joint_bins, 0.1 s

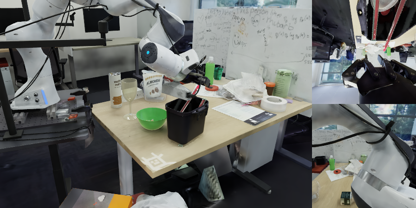R joints -28 43 -18 -90 91 119 -126, 680 -392 250, 80 34 -50, -40 92 -2, 45. Camera 189 -1250 561, 29 88 -39, 95 -31 0

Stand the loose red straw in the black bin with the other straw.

128 128 128 128 128 128 127 130
